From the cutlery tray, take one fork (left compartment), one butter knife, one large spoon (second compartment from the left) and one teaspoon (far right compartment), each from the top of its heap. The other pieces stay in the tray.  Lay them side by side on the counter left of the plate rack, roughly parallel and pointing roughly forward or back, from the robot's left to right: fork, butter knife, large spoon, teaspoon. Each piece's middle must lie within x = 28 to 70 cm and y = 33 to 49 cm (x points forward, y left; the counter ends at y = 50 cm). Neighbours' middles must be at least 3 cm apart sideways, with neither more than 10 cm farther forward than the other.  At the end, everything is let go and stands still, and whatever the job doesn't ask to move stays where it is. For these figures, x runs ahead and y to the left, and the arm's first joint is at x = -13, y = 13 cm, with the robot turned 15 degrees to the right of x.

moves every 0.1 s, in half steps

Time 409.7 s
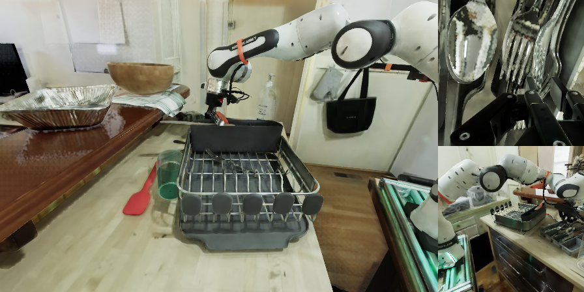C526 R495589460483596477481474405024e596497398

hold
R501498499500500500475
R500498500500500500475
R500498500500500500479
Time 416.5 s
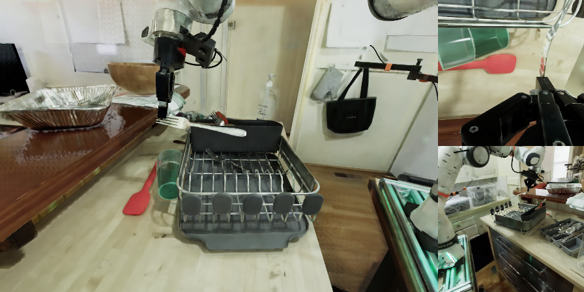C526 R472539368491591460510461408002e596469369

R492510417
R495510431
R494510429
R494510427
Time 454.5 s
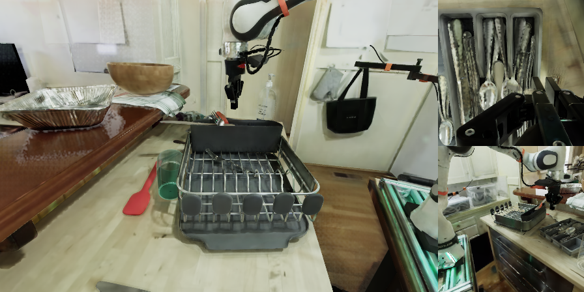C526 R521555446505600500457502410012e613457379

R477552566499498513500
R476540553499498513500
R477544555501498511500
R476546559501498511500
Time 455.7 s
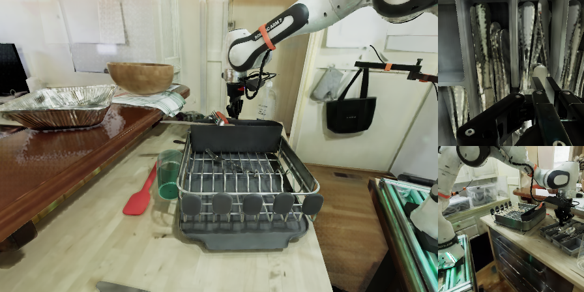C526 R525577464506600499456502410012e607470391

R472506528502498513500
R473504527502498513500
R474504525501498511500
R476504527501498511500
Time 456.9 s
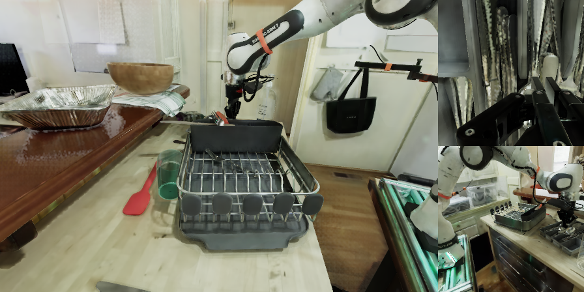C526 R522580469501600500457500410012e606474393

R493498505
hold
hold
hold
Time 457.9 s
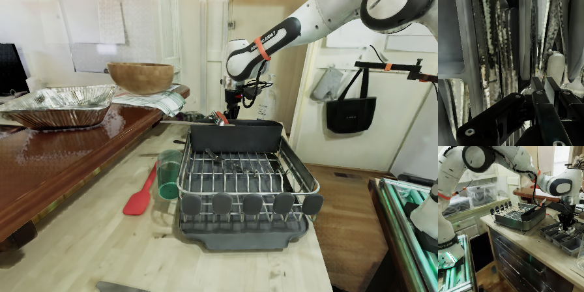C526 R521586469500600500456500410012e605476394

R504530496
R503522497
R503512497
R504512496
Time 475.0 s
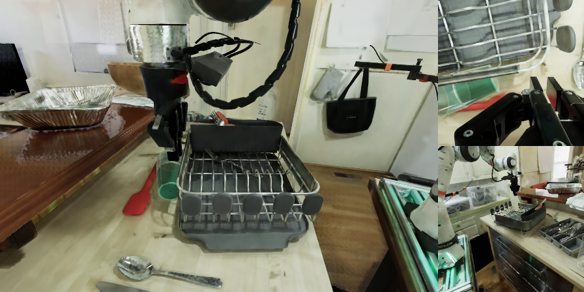C526 R485550342504600506482506402016e600461352

R522476556495498506500
R521476560495498509500
R520476561495500509500
R520476570496500510500
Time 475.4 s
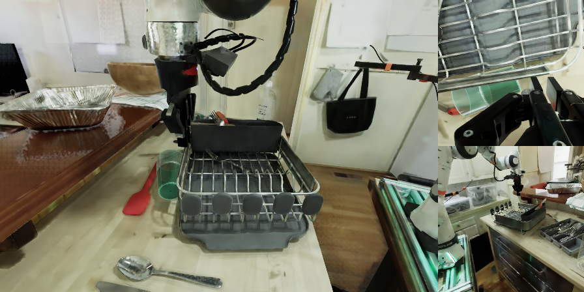C526 R487548352504600507481507402016e603458354

R518478554495498509500
R518478557495498509500
R518478560495498509500
R517478570495500512500
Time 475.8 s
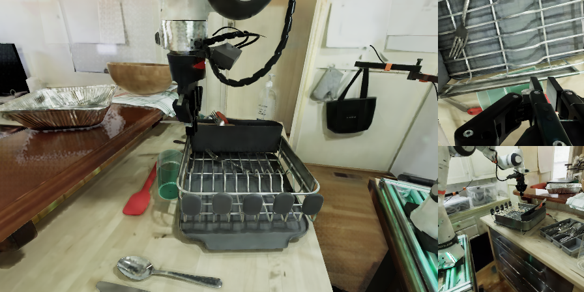C526 R490546365504600508480508402016e606456357

R514480553495498512500
R515480557495498512500
R515478560496498510500
R516478569496500510500
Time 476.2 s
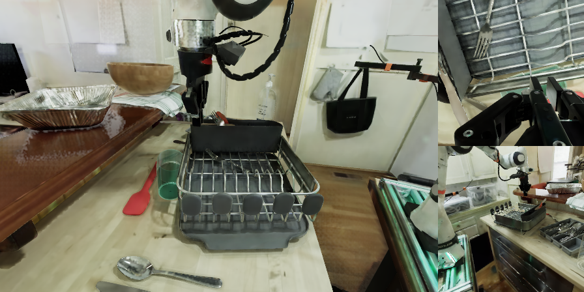C526 R493545377502600509478509403016e609454359

R511480553496498510500
R512482557496498513500
R511482562496498513500
R514482570498500511500
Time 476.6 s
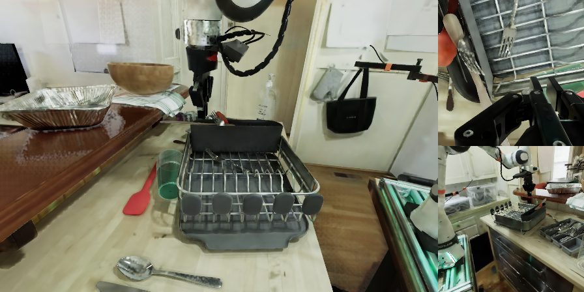C526 R495544389501599510477510403016e611453361

R511482556496500510500
R510484558498500511500
R510484560496498513500
R510486569498498514500
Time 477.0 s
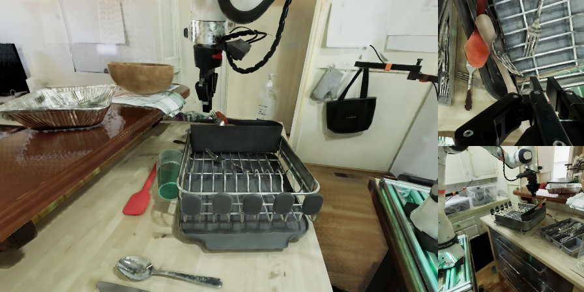C526 R497543399500599511475511404016e612453363

R508486556498498511500
R508486559499500513500
R508486562499500513500
R509486570499500513500
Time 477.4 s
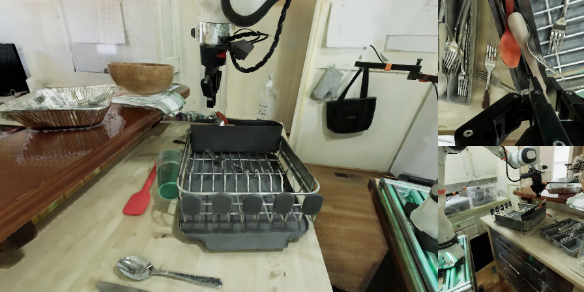C526 R500543412498599513473512405016e614452366

R507486558499498513500
R506490562499498513500
R506492565499498513500
R506496573499498513500
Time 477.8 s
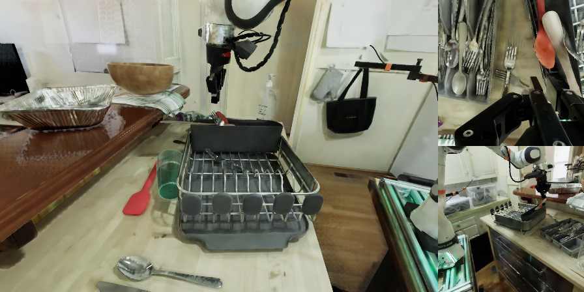C526 R504543424497599515471513405016e615452369

R500496559499498513500
R497502562499498513500
R494510565499498513500
R496516575499498513500
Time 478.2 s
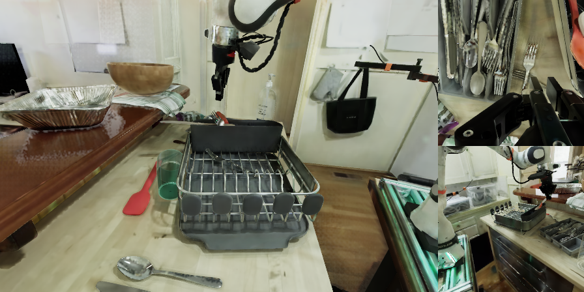C526 R507543435495598517470515406016e615453371

R491514563498498511500
R490518567498498511500
R488520570498498511500
R485522579499498513500
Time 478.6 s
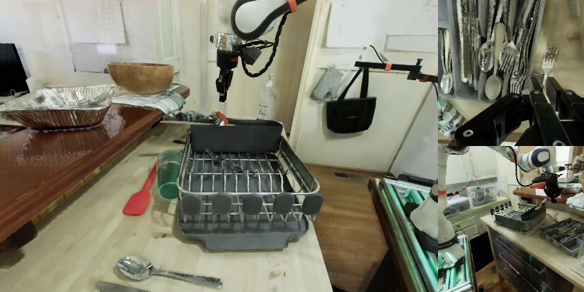C526 R510547446495598518468515406016e615455375

R480516566498496511500
R480522569498496511500
R481528572498496511500
R481534580499496513500
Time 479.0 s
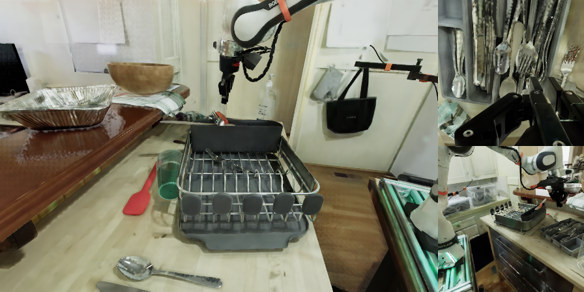C526 R512551454494598518468515406016e613457379

R479528567498496511500
R481530572499496510500
R479532573499496510500
R480536582501498511500
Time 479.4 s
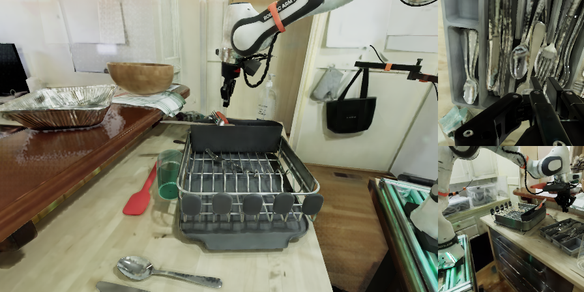C526 R515558466494598518468515407016e611462384

R478528569499498513500
R479532573499496513500
R481532577501496511500
R481536586501496511500
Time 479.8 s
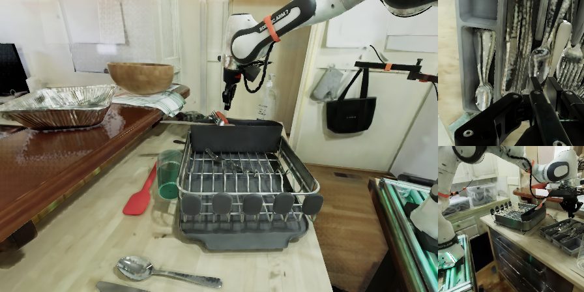C526 R517564476494598518467515407016e609467390

R478528572501496511500
R478530575501498511500
R478532580501498511500
R480534584501496511500
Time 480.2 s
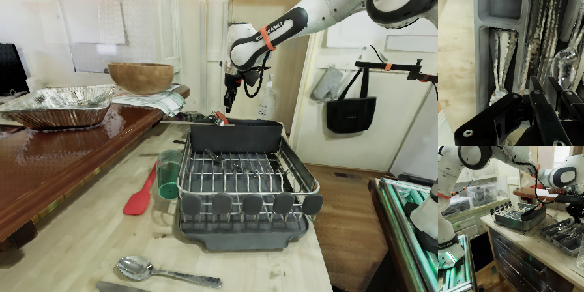C526 R518570485494598518467515407016e608474395

R479530576501496511500
R480528569501496511500
R477522560501498511500
R476516553501498511500
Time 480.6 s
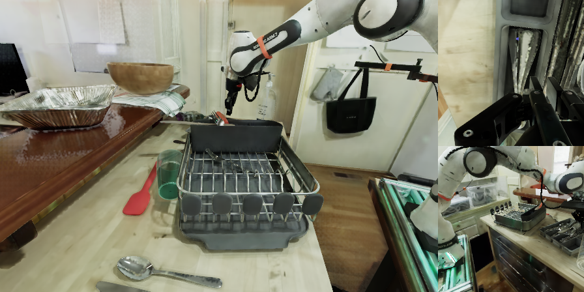C526 R520576494493598518467515407016e607481400

R475510548501496511500
R476508541499496510500
R479504535499496510500
R479502529499498510500
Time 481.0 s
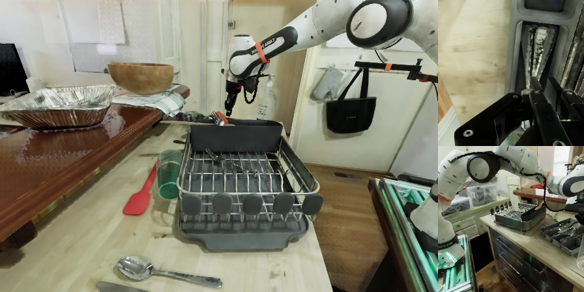C526 R520578499492598519467515407016e606485403

R481502526499498507500
R481500523499496507500
R483500525499496507500
R483498522499496507500
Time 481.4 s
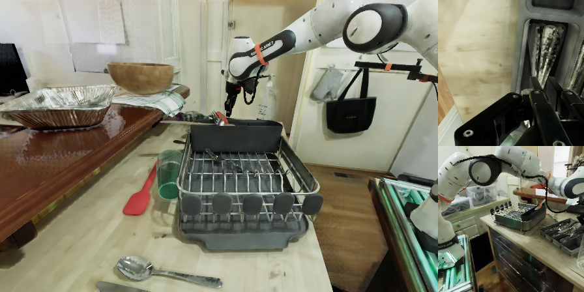C526 R520580502492598519467515407016e606488404

R482496516498498509500
R481494512498498509500
R482492508498496509500
R480490507499496507500
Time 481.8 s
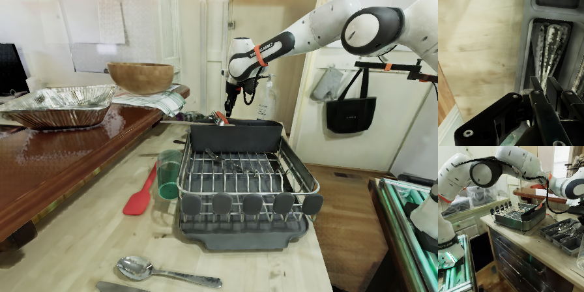C526 R520581503491598519467515407016e605490405

R482490505499496507500
R486492506499498507500
R490496505
R496500504
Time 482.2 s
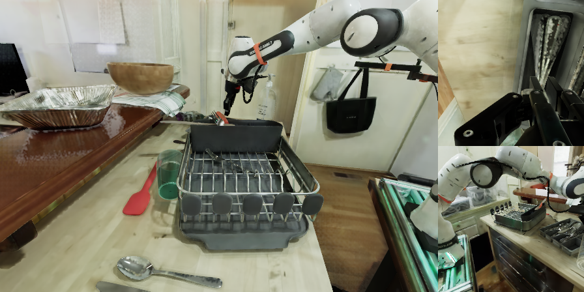C526 R518579503488598518467514407016e605491405

hold
hold
hold
hold
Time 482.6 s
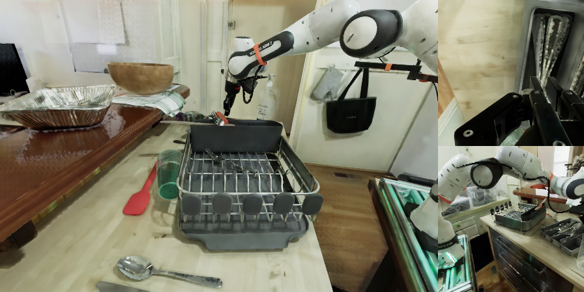C526 R518580504488598518467513406016e605492405

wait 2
R486518506
R476534511
R474540514
R474548514
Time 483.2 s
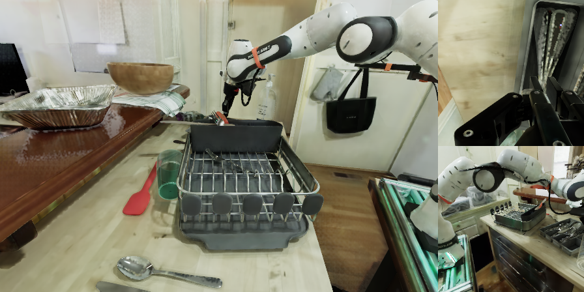C526 R516583505487597518467513406016e604496406

R476544511
R482532508
R483524506
R486518503
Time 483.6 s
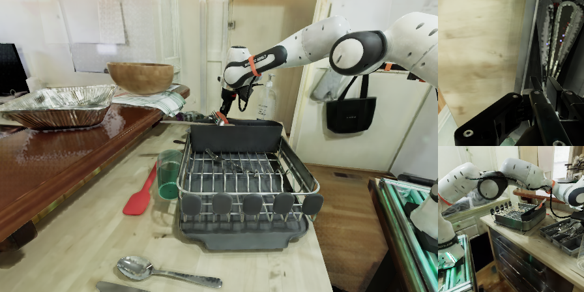C526 R513589506487597518467513406016e603503407

R489514503
R493514502
R496516502
R499512499
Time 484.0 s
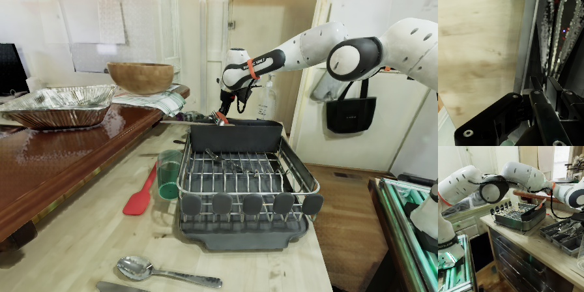C526 R512590507487597518467513406016e602507408

R501514499
R501516499
R501518499
R501520499
